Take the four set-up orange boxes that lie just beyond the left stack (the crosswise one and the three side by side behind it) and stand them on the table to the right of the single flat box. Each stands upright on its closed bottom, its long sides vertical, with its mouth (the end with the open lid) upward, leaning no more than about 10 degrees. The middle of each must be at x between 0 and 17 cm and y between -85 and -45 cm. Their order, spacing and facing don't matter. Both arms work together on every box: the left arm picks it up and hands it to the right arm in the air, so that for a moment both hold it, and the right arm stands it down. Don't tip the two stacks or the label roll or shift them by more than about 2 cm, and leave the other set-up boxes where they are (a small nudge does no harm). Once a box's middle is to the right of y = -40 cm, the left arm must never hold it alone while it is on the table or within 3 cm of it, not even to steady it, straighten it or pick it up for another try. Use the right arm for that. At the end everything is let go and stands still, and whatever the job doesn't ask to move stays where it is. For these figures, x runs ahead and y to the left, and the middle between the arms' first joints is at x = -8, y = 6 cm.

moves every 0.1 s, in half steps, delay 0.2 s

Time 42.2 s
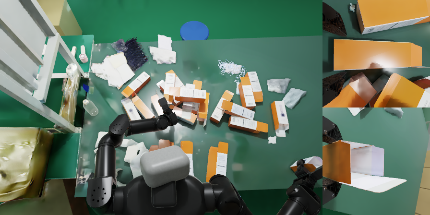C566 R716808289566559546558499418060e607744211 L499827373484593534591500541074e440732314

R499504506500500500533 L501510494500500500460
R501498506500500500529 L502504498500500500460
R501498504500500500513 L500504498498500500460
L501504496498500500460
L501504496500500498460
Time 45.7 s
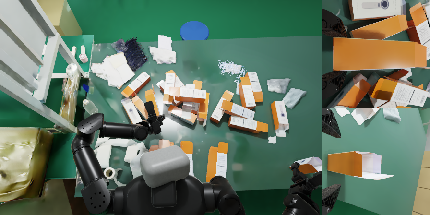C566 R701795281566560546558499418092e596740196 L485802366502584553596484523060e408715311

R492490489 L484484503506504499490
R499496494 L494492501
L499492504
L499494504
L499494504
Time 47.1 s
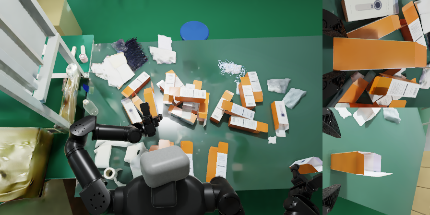C566 R699793279566560546558498418092e594738194 L485797367509580559597479514060e402712309

L612390498529558492490e498458502
L617380481532566496490e498452500
L609380462533570502490e498446498
L597388442534572507490e497442496
L578402430535572513490e499442494
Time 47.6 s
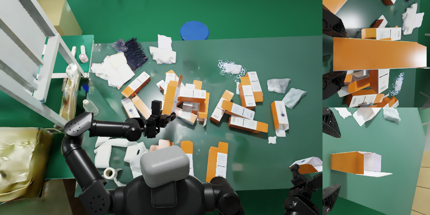C566 R699793279566560546558498418092e594738194 L512771363546564562587480455060e402702309

L554424424533568520490e498442492
L528444427531560524490e498446490
L508460437528552527490e498450488
L494474450524544528490e498456488
L486480468521532524490e498464488
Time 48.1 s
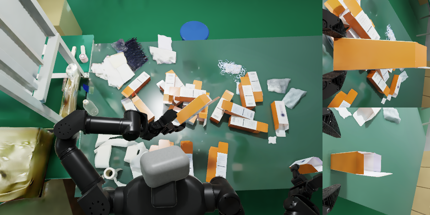C566 R699793279566560546558498418092e594738194 L524755344566561543546512412060e401689307

L484488479516522519490e498474490
L489492488508514511490e499484494
L497494496503504504490e500494498
hold
hold
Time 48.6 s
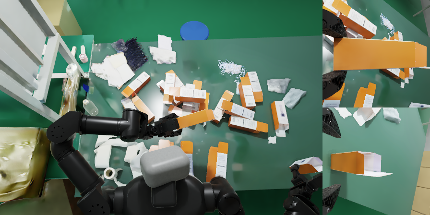C566 R699793279566560546558498418092e594738194 L521752339565566539527528408060e401683305

hold
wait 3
R490488522504494501500e504494499
R458460586513474502500e520474500
R407422667521450504500e544448504
R330404723527428513500e562426512
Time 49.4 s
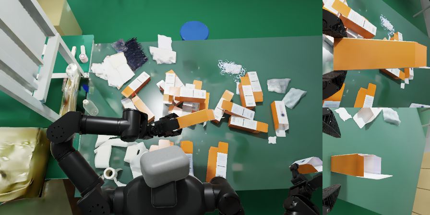C566 R697791283563559550561501421092e595736194 L521752339565566539527528408060e401682305

R247402736529412525500e572410522
R330450632516446517500e544444518
R288462605513442526500e544442526
R174442612520416551500e560420547
R259460572513440532500e544446538
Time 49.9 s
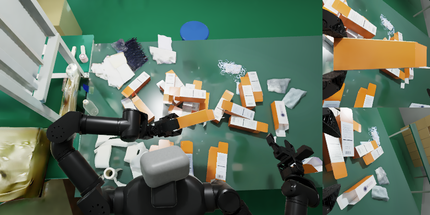C566 R652770329514549586591527469092e608721198 L521752339565566539527528408060e401683305

R276472520503450538500e537452542
R202438500507434566500e547442564
R288460491503452544500e534464548
R339468471498466541500e525472544
R318438459497462558500e530470557
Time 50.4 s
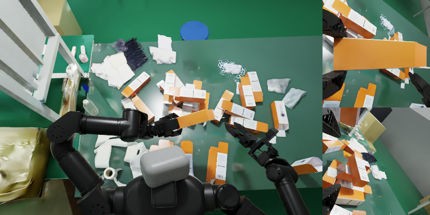C566 R578754341443527578568568527092e621705211 L521752339565566539527528408060e401683305

R329446448494464554500e525476556
R412468469496482531500e515488534
R467492486496492513500e505496513
R494500499
hold
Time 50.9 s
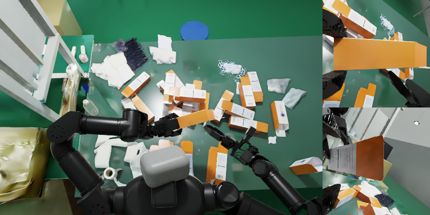C566 R548743333422504563534587536092e625701220 L521752339565566539527528408060e401683305

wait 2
R491498508
R483496516
R477494517
R474494515500500502500
R475496517
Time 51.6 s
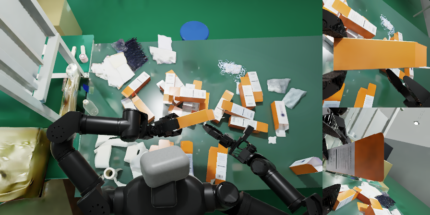C566 R546743335422504563533587536092e626702223 L521752339565566539527528408060e401683305

R475498517
R477498517
R479498516
R485498509
R487498509
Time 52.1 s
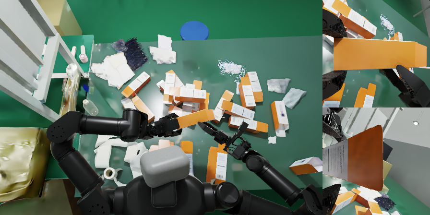C566 R540743340422503563533587536092e628704230 L521752339565566539527528408060e401683305

R486500511
R484500511
R491500506500500500460
R496498501500500500460
R498498500500500500460
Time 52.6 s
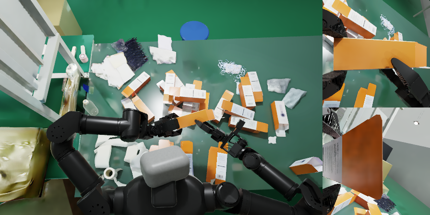C566 R537743342422503563533587536086e629705234 L521752339565566539527528408060e401683305

R498498500500500500460
R500498502500500500460
R500498502500500500460
R500498500500500500460
hold
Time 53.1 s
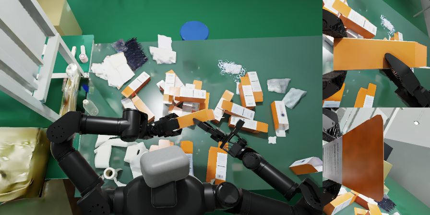C566 R537743342422503563533587536065e629705234 L521752339564566539527528408060e401683305

hold
L500500500500502500533
L500500500500502500533
L500502498500500500530
L498500500500498500515
hold
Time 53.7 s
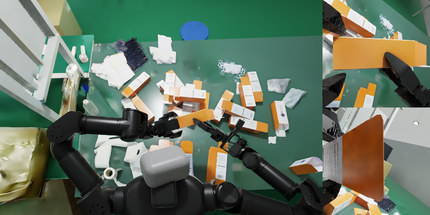C566 R537743342422503563533587536065e629705234 L522752339565565539526529408083e401683305

hold
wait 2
R509492502 L492492500
R517484505 L483486497
R524478509 L479480496
R522478510 L481476496
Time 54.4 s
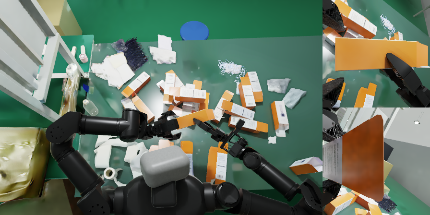C566 R537742342422504562533588536065e629705234 L520752338565566539527528408093e400682304

R522478510 L481476496
R520482506 L483480497
R511490504 L491488498
R505496503 L498494498
L500496500
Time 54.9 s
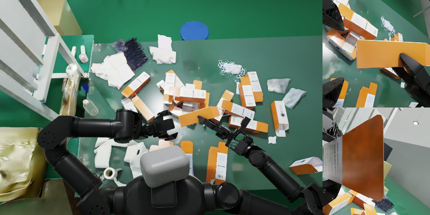C566 R542737344422504563533587536065e628704231 L516748337565566539527528408093e395681300

L500496502
L500496502
L500496502
hold
hold
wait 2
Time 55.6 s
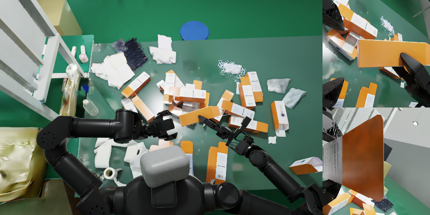C566 R543737344422503563533587536065e628704230 L516747337565566539527528408093e395681300

R511508504502504498490e499500494
R546526515501512485490e495502483
R600554529502522471490e491506463
R654576537502534457490e484510448
R706594532496544448490e477516435
R749600514493552444490e470522429
R789604485489560443490e462530424
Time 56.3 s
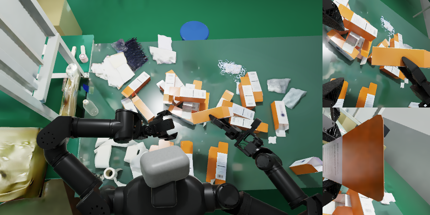C566 R567750350438521576560575528065e625706222 L516747337565566539527528408093e395681300

R805608444483564444490e455538425
R806606400477566447490e449544429
R786604360475566454490e446546435
R750600334472562461490e446546445
R701594323471556469490e449546457
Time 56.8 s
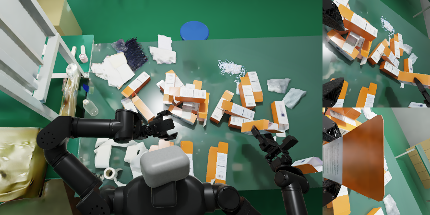C566 R650780332512552585591528470065e614715203 L516747337565566539527528408093e395681300

R651578335475546476490e455540466
R598562366481534485490e465530476
R553538418488520492490e479518488
R518516468495508497490e493508495
R503504495
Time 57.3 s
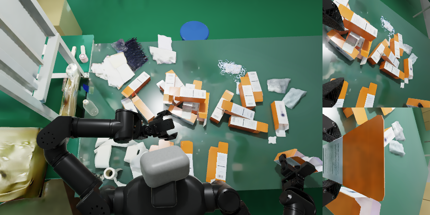C566 R685797297549561562577502437065e604723194 L516747337565566539527528408093e395681300

hold
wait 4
L505500503498498498500e500502502
L513500514492492491500e506508509
L526502529486480482500e513516516
L530512549477468478500e522526526
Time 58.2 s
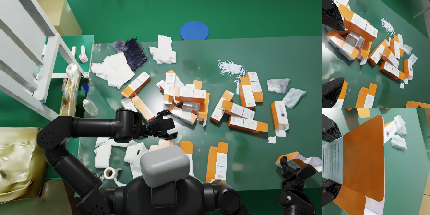C566 R686799295551561560576500435065e603724194 L517746339566564540530526408093e397682301

L530524569473458475500e529534533
L521536596468446474500e534542536
L501560610464436474500e538550535
L477584621461426479500e542556535
L448616616459420488500e545562534
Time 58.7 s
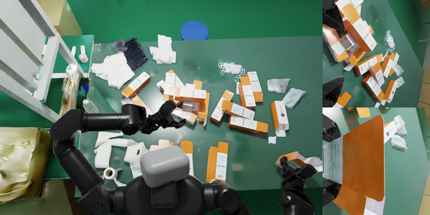C566 R686799295551561560576500435065e603724194 L523749357562560551565497424093e402688307

L423640603458414494500e547566529
L399660577457412500500e546568526
L384668543459416508500e545568520
L380664510460420512500e544566514
L384650480462426514500e540562508
